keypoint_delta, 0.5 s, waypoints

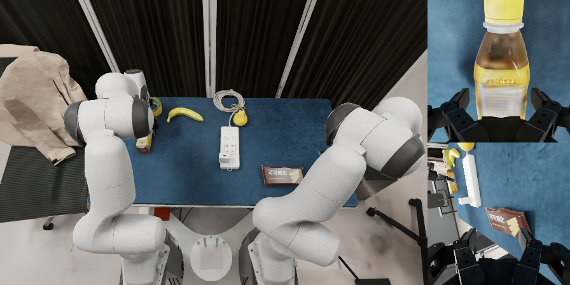R 479 985 498, -85 53 3, 52 84 -13, 60. L -332 1092 679, -1 94 -34, 100 1 0, 85. Camera 1118, 1 87 50, 100 -1 0

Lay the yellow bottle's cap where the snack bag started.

R500500500502503498497496500 L499501500462499497542500497
